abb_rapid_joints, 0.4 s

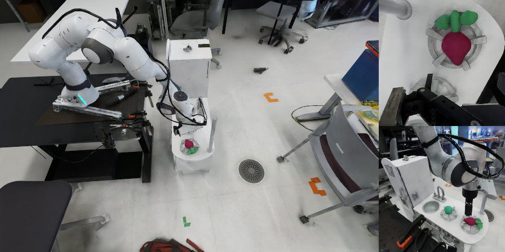R joints -21 60 3 -97 -2 160 -128, 616 -184 150, 7 2 -100, -93 -36 -7, 88. Camera 621 -861 1137, 1 60 -80, 100 -3 -1
MoveAbsJ [-21.3,59.7,3.4,-97.2,-2.5,160.2,-127.7], vmax, fine, tool0;
g_MoveTo 88.0;

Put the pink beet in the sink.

MoveAbsJ [-23.8,63.5,4.6,-93.6,-3.6,161.9,-131.9], vmax, fine, tool0;
g_MoveTo 87.8;
